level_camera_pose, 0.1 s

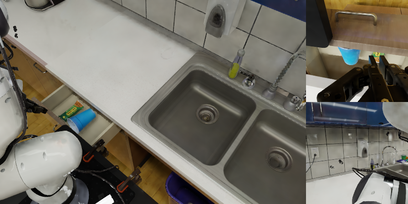R -489 898 571, 42 89 20, -76 23 61, 13. Camera 1098, 0 83 56, 100 0 0
R378725393542589520424523561013

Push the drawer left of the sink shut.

R371731392548584525424525560000
